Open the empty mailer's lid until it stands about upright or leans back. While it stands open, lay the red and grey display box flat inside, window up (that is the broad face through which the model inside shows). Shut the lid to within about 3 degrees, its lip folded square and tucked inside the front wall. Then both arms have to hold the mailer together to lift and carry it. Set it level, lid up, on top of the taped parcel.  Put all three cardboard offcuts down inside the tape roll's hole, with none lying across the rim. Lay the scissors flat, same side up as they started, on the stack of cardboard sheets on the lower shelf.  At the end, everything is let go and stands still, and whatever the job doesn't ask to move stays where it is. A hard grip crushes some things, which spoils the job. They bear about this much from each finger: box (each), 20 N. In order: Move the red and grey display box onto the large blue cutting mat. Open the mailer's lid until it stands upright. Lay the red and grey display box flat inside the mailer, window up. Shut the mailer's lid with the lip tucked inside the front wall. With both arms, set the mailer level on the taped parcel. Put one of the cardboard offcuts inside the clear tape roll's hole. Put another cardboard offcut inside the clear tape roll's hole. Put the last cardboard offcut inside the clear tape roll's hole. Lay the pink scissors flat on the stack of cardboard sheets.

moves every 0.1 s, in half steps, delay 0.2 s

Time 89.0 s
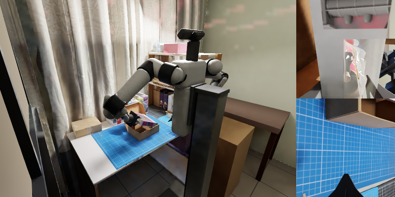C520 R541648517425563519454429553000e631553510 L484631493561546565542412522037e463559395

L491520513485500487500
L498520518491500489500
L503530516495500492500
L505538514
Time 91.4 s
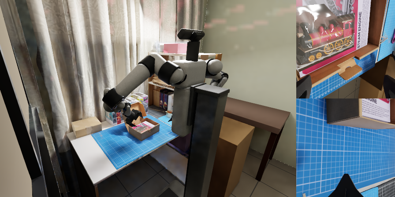C520 R541648517425563519454429553000e631553510 L480628491551573546553431550074e460551401

L484478483e494458497
L491494489e496472502
L490498501
L488500501
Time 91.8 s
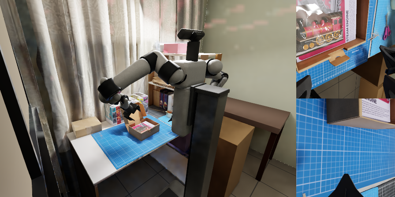C520 R541648517425563519454429553000e631553510 L479620488551573545554432550074e458542398

L492500499
L496502498
L498502498
hold
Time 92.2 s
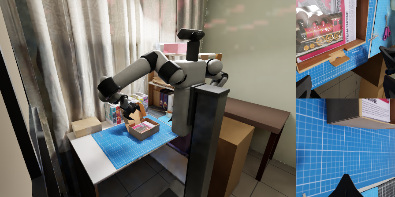C520 R541648517425563519454429553000e631553510 L478620489550574546554432550074e458541399

hold
hold
hold
hold
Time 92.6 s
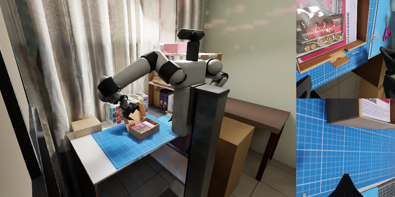C520 R541648517425563519454429553000e631553510 L478620489549574546554432550074e458541399

L497494508502506504500
L493488517505510508500
L485478532509520515495
L480466548514528521495e492484541
L479460556516532523492e490480547
L479458556514532525492
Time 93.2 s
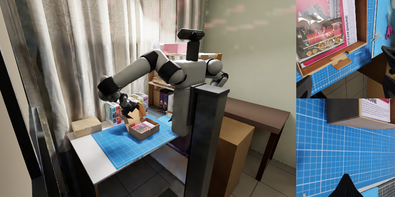C520 R541648517425563519454429553000e631553510 L474617494548575545565435540069e457540403

L481460556514530525492
L481462554514532523492
L481466554514532523492
L479470554514530525492
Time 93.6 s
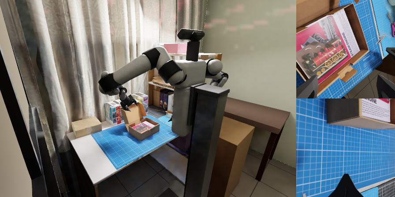C520 R541648517425563519454429553000e631553510 L471609504545579542581444517057e456538411

L483476554514530523492
L481480554514530523492
L481486552512530523492
L481488554514530523492
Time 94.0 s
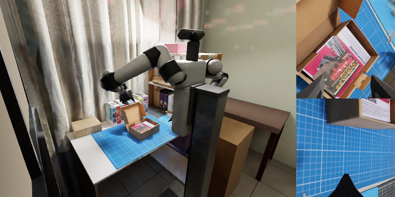C520 R541648517425563519454429553000e631553510 L466604515541581541590458494044e456537418

L481494556514530525492
L481500554514530523492
L481504556514530523492
L481506556514530523492
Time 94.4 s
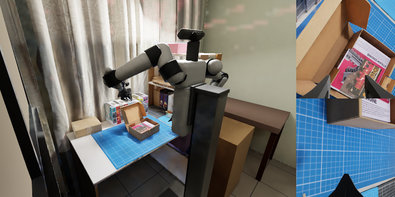C520 R541648517425563519454429553000e631553510 L461603525536584541592474471032e457536426

L483514556514530523492
L483518556514530523492
L483520554514528523492
L486518547512526521492
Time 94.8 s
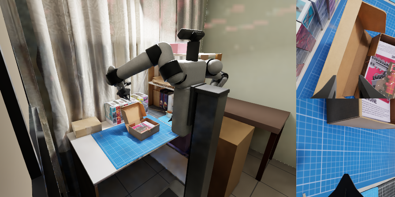C520 R541648517425563519454429553000e631553510 L456606535531585542586493450019e458536433

L495512533509518513493
L497512528507516511495
L492512527507514511500
L494512525505512510500
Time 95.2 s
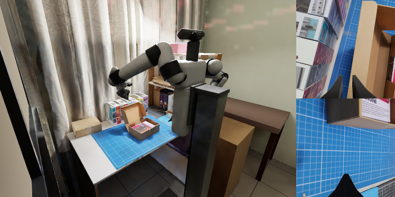C520 R541648517425563519454429553000e631553510 L453609543528585544577508437007e461538439

L498510520505512508500
L498508518505510508500
L499506512503504506500
L499506512502504504495
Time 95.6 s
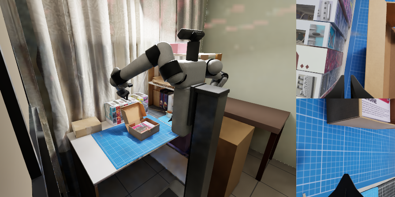C520 R541648517425563519454429553000e631553510 L452610546526585545572513432006e462538442

L497508514503506506495
L495508514505508506500
L501506512502506504500
L501504508
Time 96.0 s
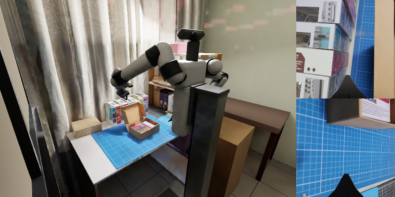C520 R541648517425563519454429553000e631553510 L451611548525585546569517430000e463539444

L502504504
Le500510498
hold
L502502502
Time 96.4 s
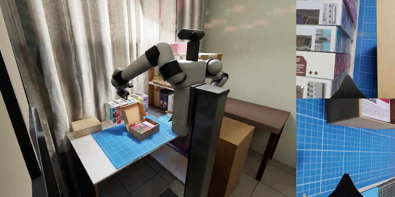C520 R541648517425563519454429553000e631553510 L451611549525585545568518429000e463540445

L500502500
hold
L500512500
L502524500
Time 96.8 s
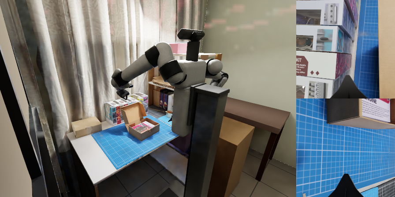C520 R541648517425563519454429553000e631553510 L451612549525585546568518429000e464541445

L504544502
L500560502
L500568500
L504566502
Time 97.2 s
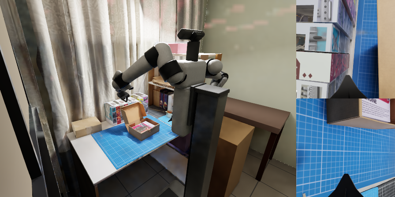C520 R541648517425563519454429553000e631553510 L451619549525586544568517429000e465544446

L515532491
L528502479
L531482469
L522482458
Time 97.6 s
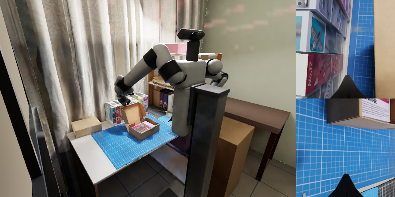C520 R541648517425563519454429553000e631553510 L456627547527585545567517428000e466548445

L524482452
L526480449
L527480449e481488442
L528478451e483490445
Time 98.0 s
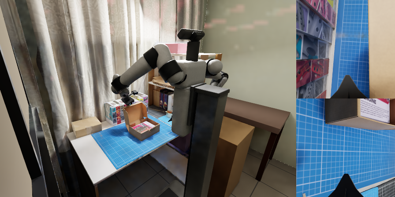C520 R541648517425563519454429553000e631553510 L464624539527585545567517428000e461545435

L531486449
L535496445
L539502442
L541504442
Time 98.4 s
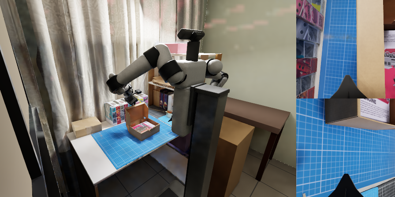C520 R541648517425563519454429553000e631553510 L472619530525585546567519429000e458543426

L541508440
L539508442
L539516444
L541522446
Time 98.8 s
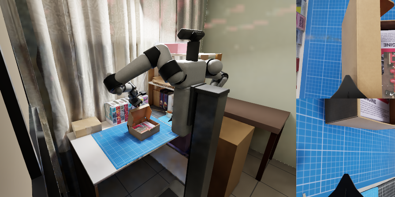C520 R541648517425563519454429553000e631553510 L482620519526585546567518428000e458541419

L525516466
L523522468
L527528463
L523524468
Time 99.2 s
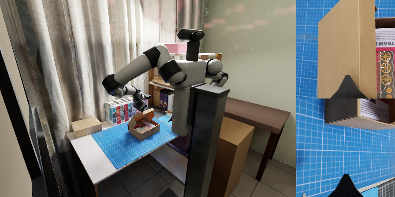C520 R541648517425563519454429553000e631553510 L489623512526585546568518429000e458542415

L521532468
L518536472
L525546468
L527554465e510538483
